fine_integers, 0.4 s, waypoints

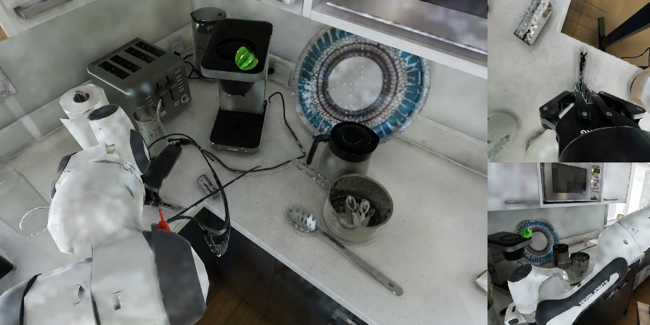R 560 291 19, -3 -14 -99, -99 13 1, 13. Camera 119 -63 823, 62 12 -78, 18 -98 0
55991,29111,1851,20018,-22682,1255,1301

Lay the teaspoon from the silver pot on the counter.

56105,29148,1660,20138,-22621,1379,0
